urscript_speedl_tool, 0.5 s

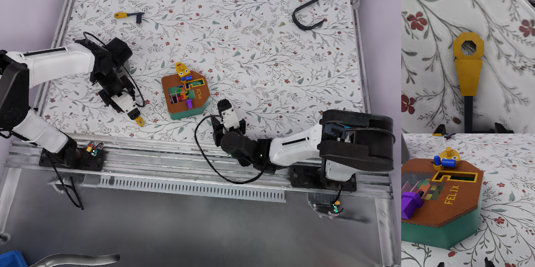R 57 788 315, -43 37 83, 90 4 44, 32. L -241 823 365, 18 96 -19, -79 3 -61, 39. Camera 854, 0 95 31, 100 -1 0

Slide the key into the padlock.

speedl(in_tool([0.000, 0.000, 0.000, 0.00, 0.00, 0.00]), a=5) # right
rq_move(165) # right
speedl(in_tool([0.002, 0.000, 0.022, 0.00, 0.00, 0.00]), a=5) # left
rq_move(147) # left
